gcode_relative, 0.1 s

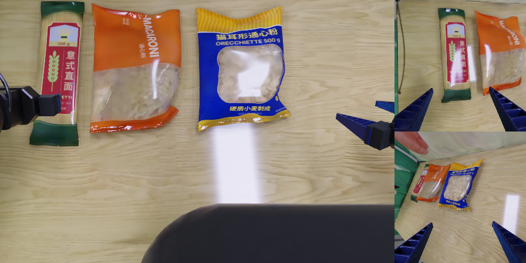R 317 -240 190, 49 59 -64, 33 -81 -49, 102. L 358 303 141, 48 -14 -87, -4 -99 13, 97. Camera 142 22 870, 20 0 -98, -1 -100 0

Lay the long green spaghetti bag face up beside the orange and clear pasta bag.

T1 G91 G1 X0.0 Y0.0 Z0.0 A0.0 B0.0 C0.0 S103.4
T2 G91 G1 X-0.5 Y-0.1 Z0.2 A0.0 B0.0 C0.0 S98.2
